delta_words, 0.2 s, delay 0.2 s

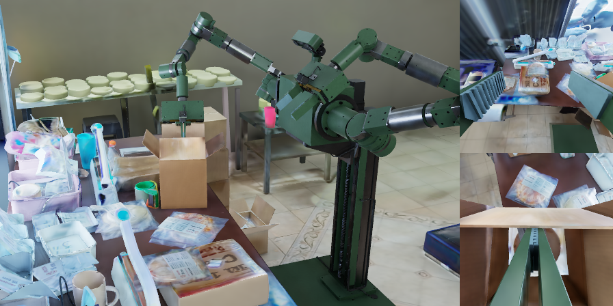R -170 622 1825, 4 86 -50, -100 0 -7, 0. L 155 363 1332, -74 62 -27, -36 -2 93, 86. Camera 868, 0 34 94, 100 0 0

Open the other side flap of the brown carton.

R up 5 near 24 tipaway 0 L right 0
